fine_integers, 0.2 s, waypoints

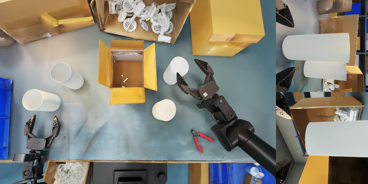R 529 -223 228, 79 61 5, -61 80 0, 92. L 334 411 50, 99 -6 -14, -6 -100 0, 92. Camera 308 1 871, 16 -5 -99, 0 -100 5
52924,-22299,22813,-4921,14656,5205,9201,33432,41070,4978,23444,-702,20373,9240

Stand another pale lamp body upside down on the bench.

52952,-22288,22897,-4865,14739,5243,9240,40929,40534,3478,23482,-693,20313,9240
